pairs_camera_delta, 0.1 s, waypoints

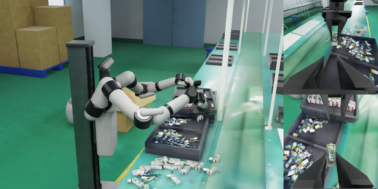R 332 113 1726, 5 50 87, 100 -7 -2, 23. L 342 57 1819, 8 72 -69, -100 8 -2, 35. Base. Camera 875, 0 -94 -34

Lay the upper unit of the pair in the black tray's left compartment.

R: position x=+4 y=-6 z=+10 grip=-10 | L: rotation rx=+0.1 ry=-0.7 rz=-0.1 grip=+1 | base forward=+0 left=+0 turn_left=+0.0
